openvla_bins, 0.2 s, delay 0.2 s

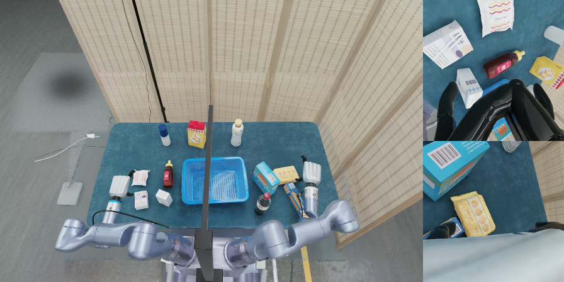R 446 141 1228, -34 -7 94, 24 -97 1, 103, tips -18 70 139, -23 158 140, -29 79 91, -40 82 72, -55 80 61. L -400 216 1240, 46 9 88, 7 -100 7, 102, tips 21 69 138, 32 158 137, 32 78 86, 43 81 68, 57 78 58. Camera 1325, -1 -56 -83

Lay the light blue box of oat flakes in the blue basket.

128 114 135 126 130 147 255 128 128 128 128 128 128 128 128 128 128 128 128 128 128 128 128 128 128 128 128 128 255 128 128 128 128 128 128 128 128 128 128 128 128 128 128 128
